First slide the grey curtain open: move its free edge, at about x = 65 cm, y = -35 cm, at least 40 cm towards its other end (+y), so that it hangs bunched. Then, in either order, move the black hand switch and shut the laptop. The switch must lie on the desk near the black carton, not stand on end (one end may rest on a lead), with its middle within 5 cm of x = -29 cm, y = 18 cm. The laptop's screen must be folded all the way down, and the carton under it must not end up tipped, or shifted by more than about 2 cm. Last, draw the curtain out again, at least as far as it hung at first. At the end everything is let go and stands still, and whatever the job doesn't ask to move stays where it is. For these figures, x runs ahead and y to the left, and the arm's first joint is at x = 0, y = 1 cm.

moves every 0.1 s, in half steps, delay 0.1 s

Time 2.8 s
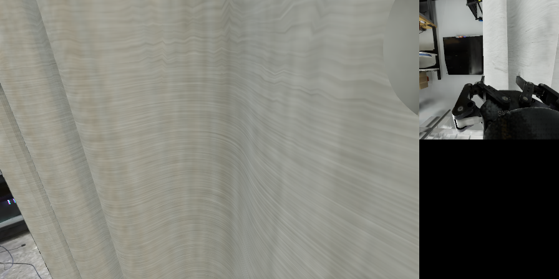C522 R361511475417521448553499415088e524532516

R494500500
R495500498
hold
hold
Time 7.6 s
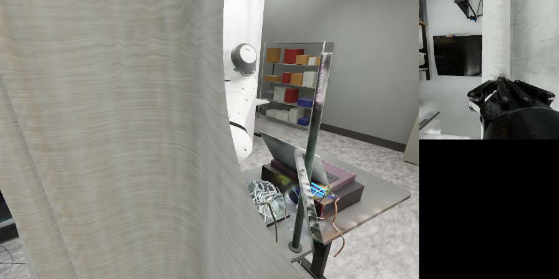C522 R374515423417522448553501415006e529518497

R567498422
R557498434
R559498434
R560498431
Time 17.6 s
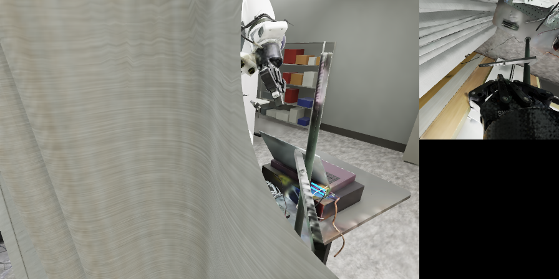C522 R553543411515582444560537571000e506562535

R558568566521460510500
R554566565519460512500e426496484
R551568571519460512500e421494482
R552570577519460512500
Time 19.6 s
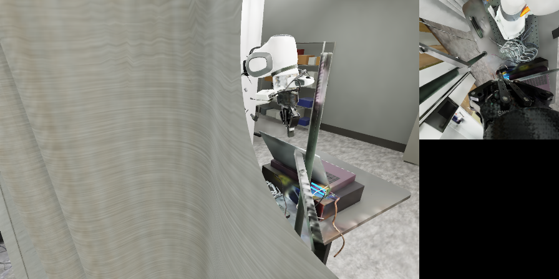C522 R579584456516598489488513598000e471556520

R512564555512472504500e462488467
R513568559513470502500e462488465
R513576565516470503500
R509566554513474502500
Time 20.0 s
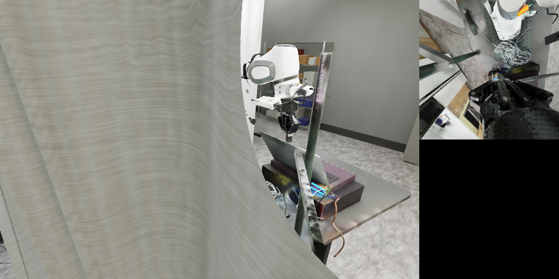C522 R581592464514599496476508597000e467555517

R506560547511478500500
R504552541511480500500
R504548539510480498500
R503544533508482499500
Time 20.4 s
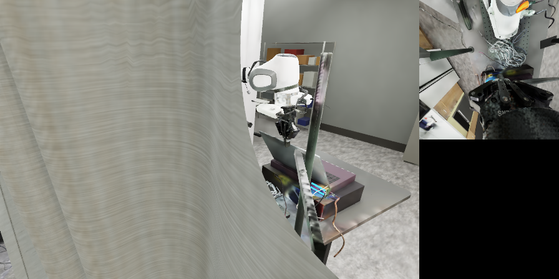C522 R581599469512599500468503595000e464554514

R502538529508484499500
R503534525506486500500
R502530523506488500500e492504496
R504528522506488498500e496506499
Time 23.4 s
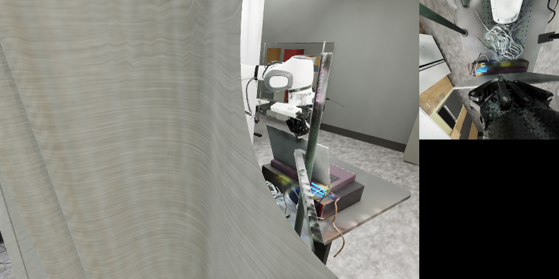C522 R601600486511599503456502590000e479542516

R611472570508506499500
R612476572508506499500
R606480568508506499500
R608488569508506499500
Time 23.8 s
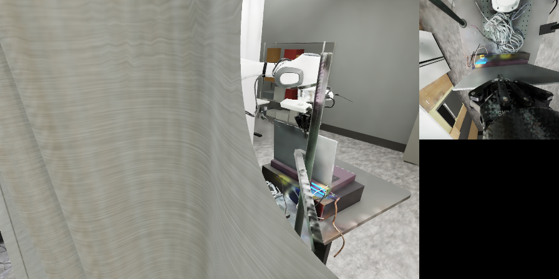C522 R613598493511599503457502590000e489537516

R608494569508508499500
R606498568508508499500
R606506568508508499500
R606512568510508498500
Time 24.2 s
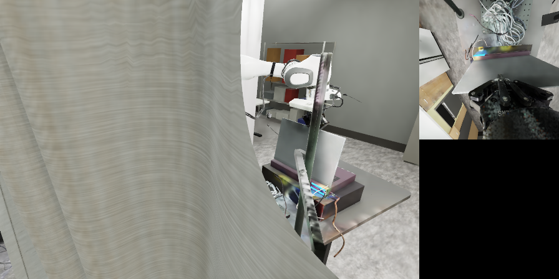C522 R624600500510599503457502590000e499534517

R598514564510508498500
R595524561508510499500
R594530559509510501500
R586532556509510501500e586490490
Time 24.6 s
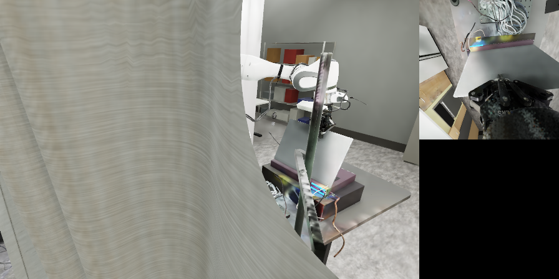C522 R636605507511599504459501591000e509533518

R583542553507508502500
R580548550506508500500
R574548545506510500500
R569556543504510501500
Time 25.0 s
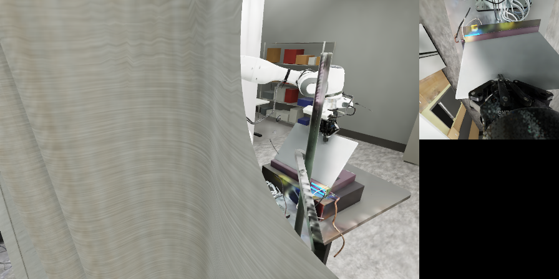C522 R645613513511599506460499592000e519534518

R566562540505510502500
R560562536505510502500
R557570533503510501500
R553578529501510502500
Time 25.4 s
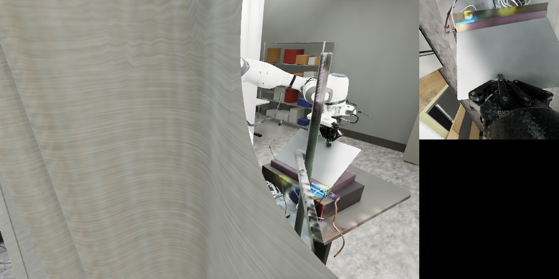C522 R652622518510599508461496592000e528537519

R548578525498510501500
R542588521498508501500
R536590517496508501500
R530590512496508501500
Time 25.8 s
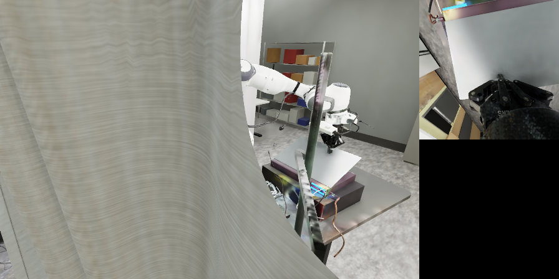C522 R657633521510599510463495593000e534541521

R522568509496506501500
R517562505496506501500
R513554502496504501500
R513550500
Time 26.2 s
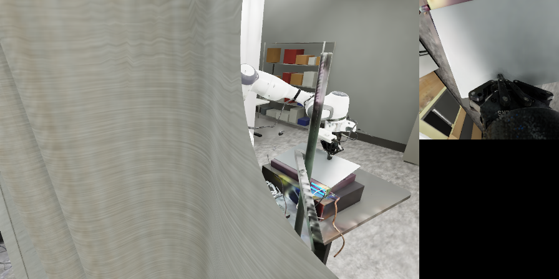C522 R659642523510599509465495593000e537545523

R513548500
R510544498
R510540498
R510538498
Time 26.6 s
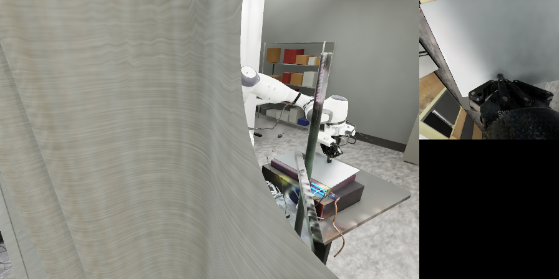C522 R659646523510599509465495594000e538547524

R510538498
R510538498
R510534498
R510534498
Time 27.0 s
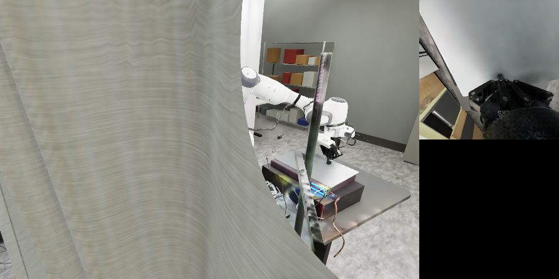C522 R660647523510599509466496594000e538548524

R510534498
R510534498
R510534498
R510534498
R510534498
R510534498
R510534498
R510534498
R510534498
R502490493497504503500
R493444488498506505500
R471408474498514507500
R447374460500522511500
R414368446501530515500
R390378438504536518500
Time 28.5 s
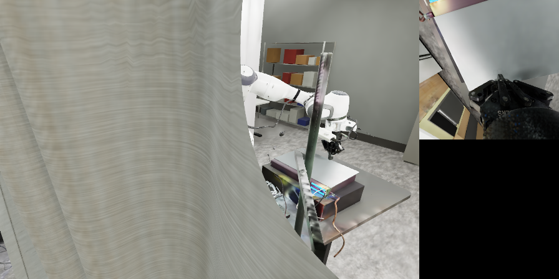C522 R657634519510599507472497596000e533544523

R384404438504536518500
R387430441504536518500
R394446443502534518500
R418464457502526516500
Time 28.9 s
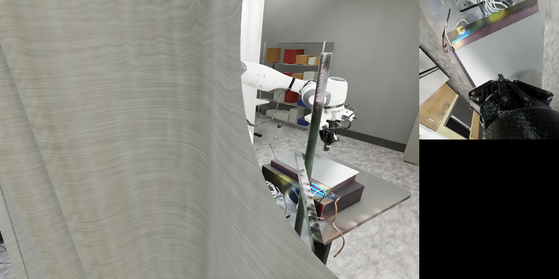C522 R643622511507599508488493599000e522537521

R422466456501526515540
R418466451499528515540
R409460444499530515540
R426466455498524513540e454476479
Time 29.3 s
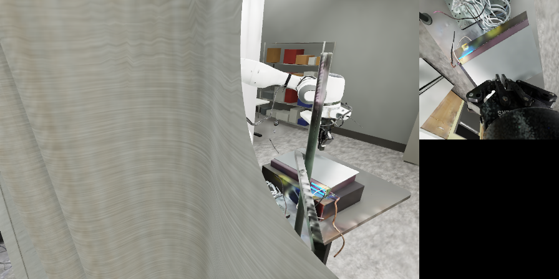C522 R634618505503600509499491600022e514534519

R423468454498526513540e451482482
R418468451498528513539
R410466446499532515530
R426470455498526511521
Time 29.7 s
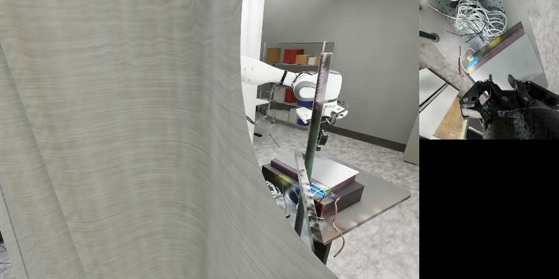C522 R624614500501599510510490599060e508532517

R425470451498526511511
R420470444496530512500
R409468438496534512500
R426472448495528508500
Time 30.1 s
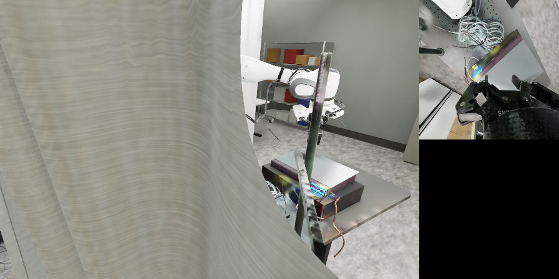C522 R615610494498599513522488597071e501532516

R421474448495528508500
R416474446495530510500
R405472439495534510500
R422476450496528508500
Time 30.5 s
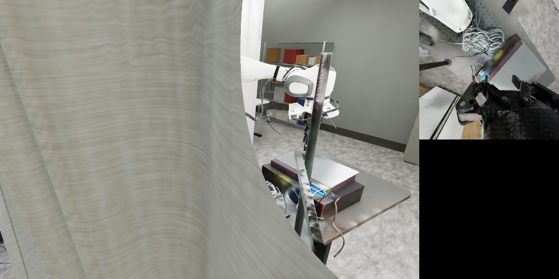C522 R606608487498599514534487593071e495534517

R419478449496528508500
R414478446499530509500
R405476439499534509500
R421480452499528509500
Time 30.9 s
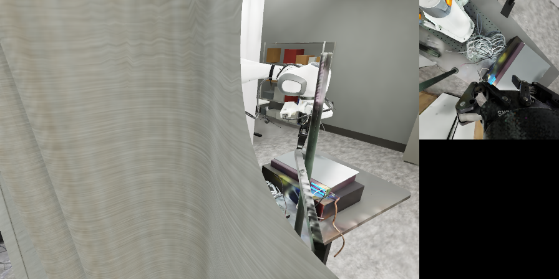C522 R597605480498599516545486588071e490538518

R419482453501530508500
R414482451501532508500
R405480443503536509500
R420484457501528508500
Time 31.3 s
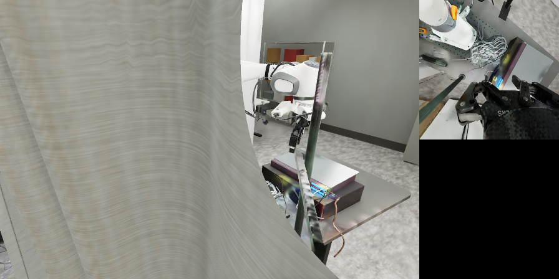C522 R588604473499598519556484581071e486541519

R418486456503528508500
R413488453503532509500
R403486446505536509500
R423488458505530509500
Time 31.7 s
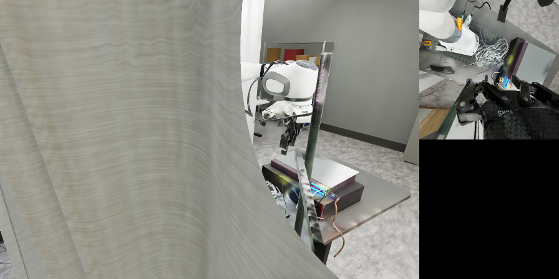C522 R579602466501597523566482573071e483545520

R421492454505532509500
R419494449506536511500
R412494441508538510500
R409498438510542509500
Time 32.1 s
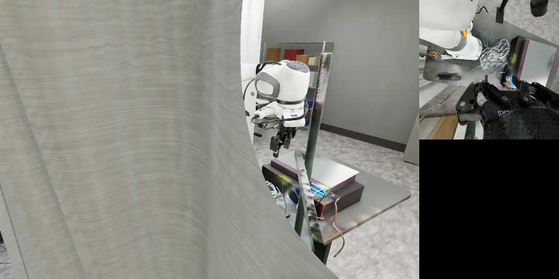C522 R570602458503596526575480563071e483547522

R408502436510544509500
R415504444510542511500e553518529
R417508443510542511500e565508527
R417510441510544511500
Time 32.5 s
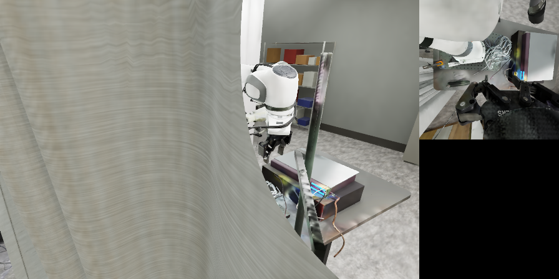C522 R561604448507595530586479547071e489548525

R426510448510538511500
R428514448512540510500
R429520445515540512500
R439518450514536510500
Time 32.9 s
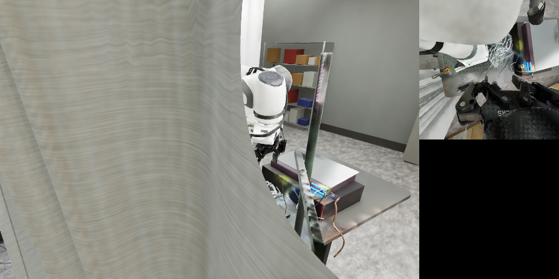C522 R552607440511594532594479529071e499547527

R443526442516540509500e582436468
R445532437517542511500e587420451
R450528444517536511500
R451534441519538510500
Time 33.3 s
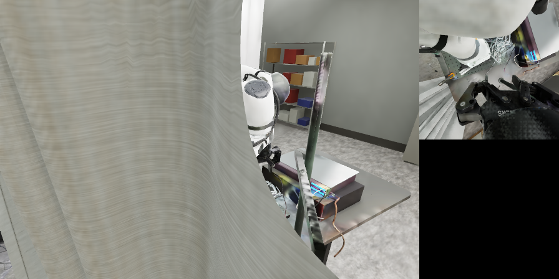C522 R546612431516593533597480509071e510540524

R452538439519540510500
R457534447518534508500
R457540447521538510500
R457546446521542510500
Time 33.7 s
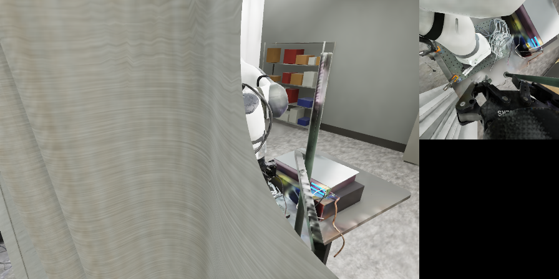C522 R542618422521592534598481492071e518531515

R462538454518536508500e539426403
R459544453520538508500e535426393
R461550451520542508500
R469542456517538506500
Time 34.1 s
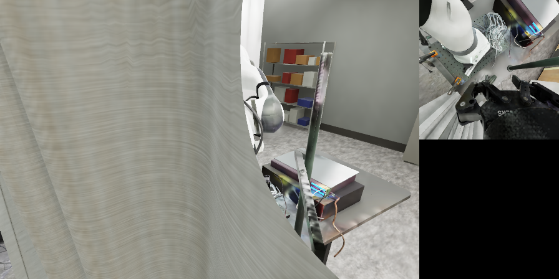C522 R537625415525590535595483473071e523521503

R473550456517540505500
R475556454516544503500
R481546460514538503500
R477556461515540501500
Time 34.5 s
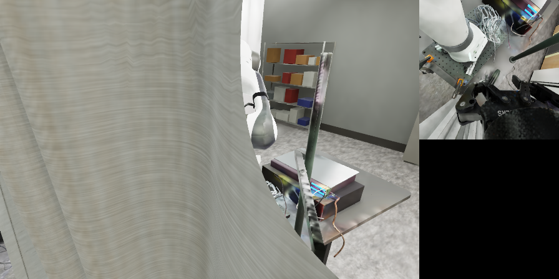C522 R532634408531589533589486456071e525514490

R477564460515544501500
R481554466515540501500
R481560471515540499500
R483560470514540497500
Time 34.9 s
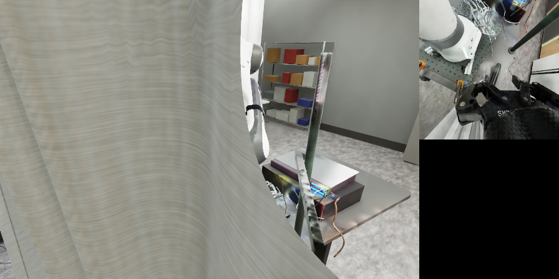C522 R529642404536588530579487440071e524509476

R483558472512538498500
R487542481512528498500
R490536484511526496500
R492530484509524497500
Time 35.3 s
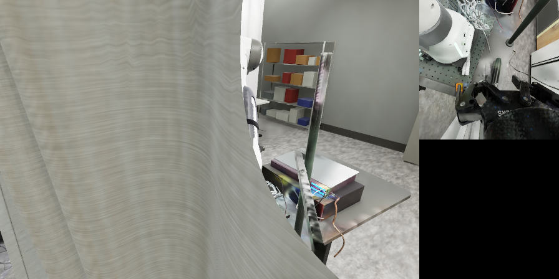C522 R527650401541587527570489430071e520507465

R491528482507524495500
R491524482507522495500
R492522484507518495500
R493518486507516495500
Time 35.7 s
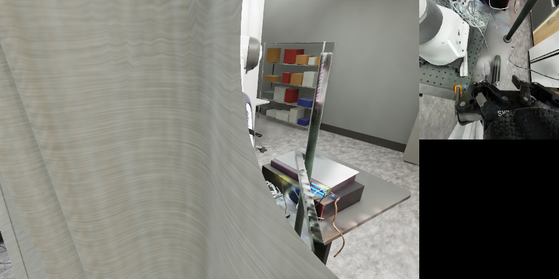C522 R526655400544587524564489424071e518506458

R493518486505516496500e488500455
R493516486505516496500
R493516488505512496500
R496510489503508497500
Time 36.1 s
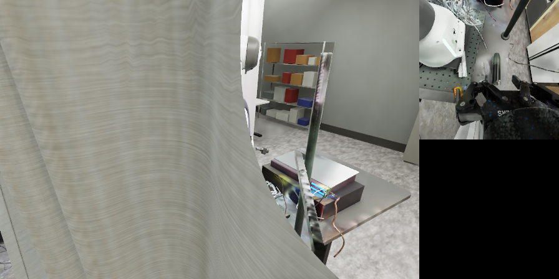C522 R525657399546586522559489420071e517506454

R498506490503504497500
R500502489
R501498491
R501498491
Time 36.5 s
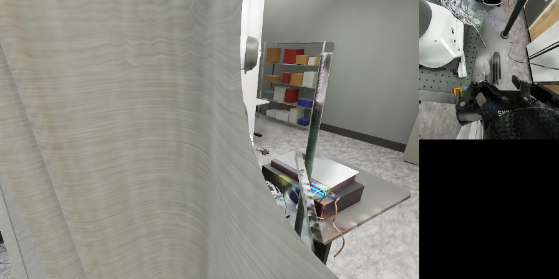C522 R525658399546586522558490419071e516506452

R499498492
R500498494
hold
hold
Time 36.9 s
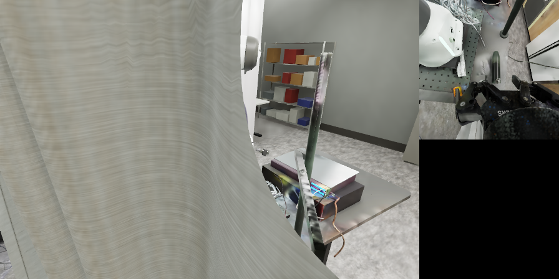C522 R524658397547586522557490419071e516506451

R505498502
R503496503
R503496503
R501496502
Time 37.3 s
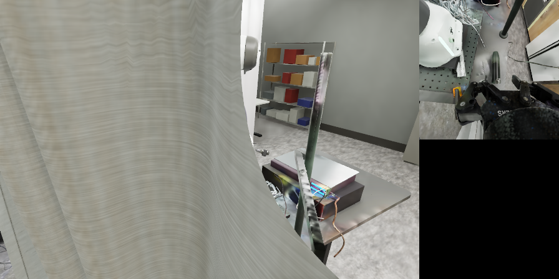C522 R525658397547585522557490419071e515507450

hold
hold
hold
R516522509
R532546518
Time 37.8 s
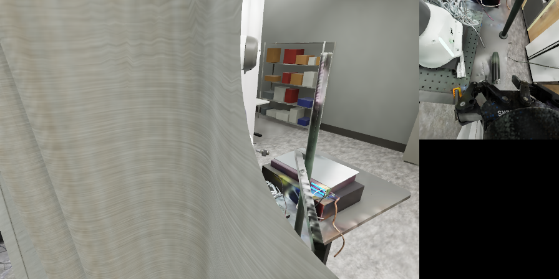C522 R525658397548585522557489419071e515507449

R530548519
R535568526
R537578527
R530568523
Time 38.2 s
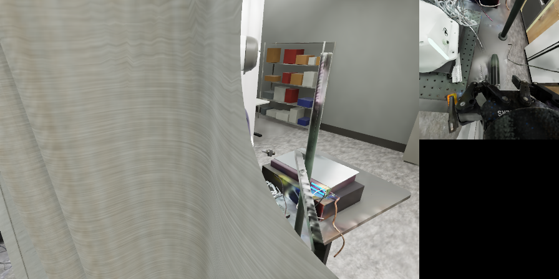C522 R531664399550584522556488418071e514508443

R529572526
R528574524
R527574522
R527574522
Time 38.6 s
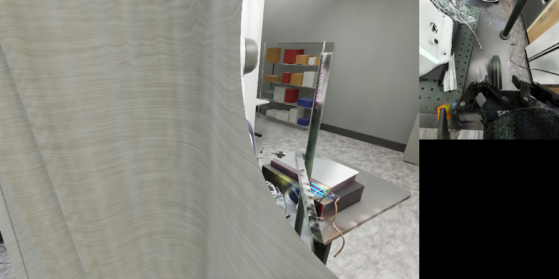C522 R536673403550584522556488418071e512510432

R523568517
R519562512
R510548509
R500534506500498506500
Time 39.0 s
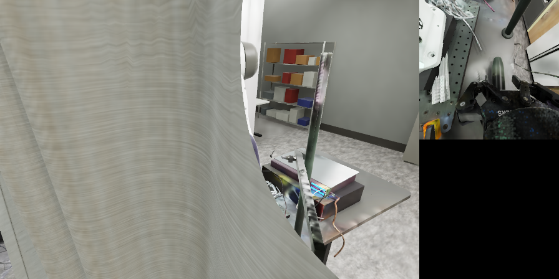C522 R541680405550584522556488418071e510514423

R495522504500500506500
R491516503498500507500
R488512502499500509460
R486512503499498509460
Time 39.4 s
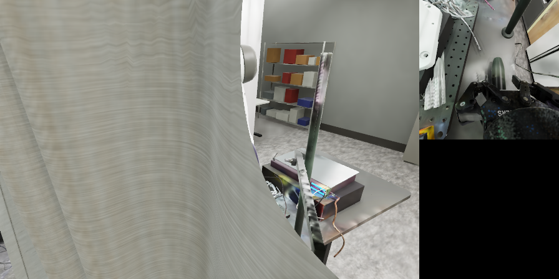C522 R541681405550584522556488418068e509516419

R491510505498498507460
R496508506499498504460
R498504505501500502460
R498502505501500502461
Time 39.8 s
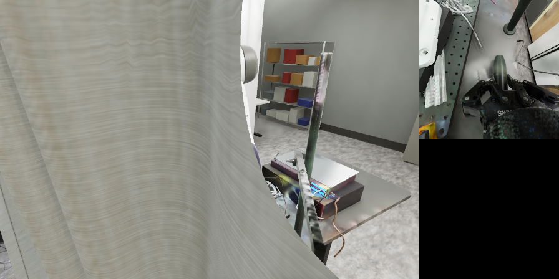C522 R540682405548585522557489418040e509516418

R498502505501500502461
R498502505501500502461
R498502505
R498502505
R498502505
R498502505
R497478499
R495452493501496502490
R495420487501492502490
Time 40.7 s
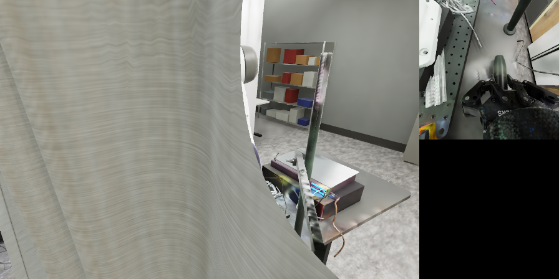C522 R540682404548585522557489419040e510515421

R494388485500486500490
R491358488498476501490
R487338498496468501490
R482336509495460504490
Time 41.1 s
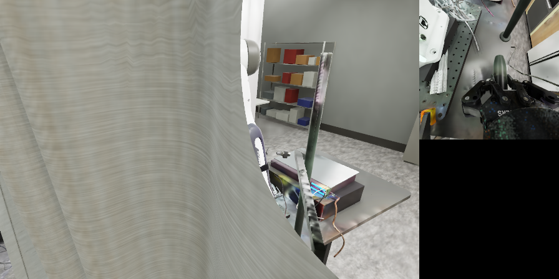C522 R542668399548584527566486427040e514510436

R479344518496454506490
R477388523498468507490
R477430523501484508490
R480462522503494508490
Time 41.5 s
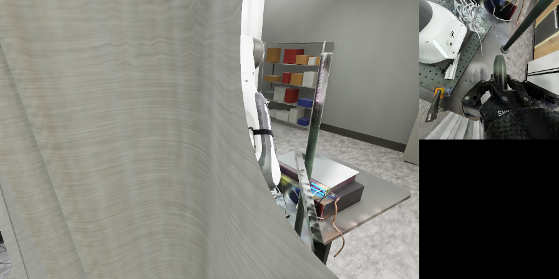C522 R542651399542585531579482441040e520507456

R481482524507498506490
R483488523508500505490
R484488521508500505490
R487488516506502504490
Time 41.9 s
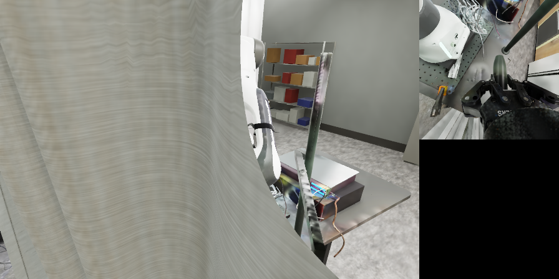C522 R540650401541585533580484442040e522507461

R490488508
R493492505
R496496501
hold
